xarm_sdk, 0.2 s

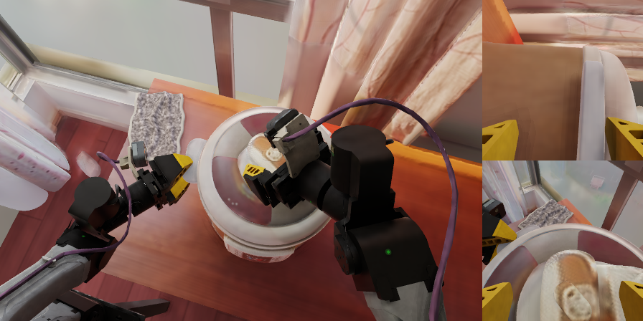R 363 11 323, 44 72 -54, 86 -52 0, 73. L 336 167 181, 80 -58 -14, 14 -6 99, 59. Camera 155 -6 833, 33 11 -94, 31 -95 0
right.set_servo_cartesian([363.4, 10.9, 322.7, 179.8, -57.5, 59.0])
right.set_gripper_position(665)
left.set_servo_cartesian([336.4, 167.2, 181.1, 98.3, 2.0, 54.3])
left.set_gripper_position(538)

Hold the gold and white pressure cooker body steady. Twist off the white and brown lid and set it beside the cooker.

right.set_servo_cartesian([369.5, 10.1, 299.7, 180.9, -55.5, 55.7])
right.set_gripper_position(662)
left.set_servo_cartesian([346.3, 166.2, 196.7, 96.1, 0.7, 54.8])
left.set_gripper_position(530)
